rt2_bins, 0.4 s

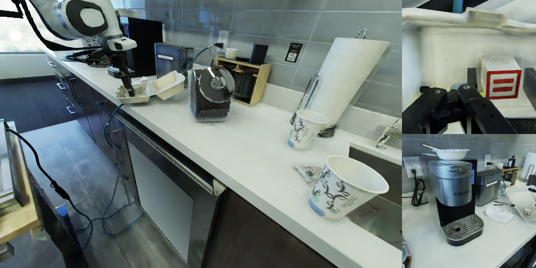R 505 -17 43, 19 -9 -98, 42 91 0, 46. Camera 202 -706 298, 64 54 -55, 68 -72 9

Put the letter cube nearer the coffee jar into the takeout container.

0 124 130 146 128 128 128 109
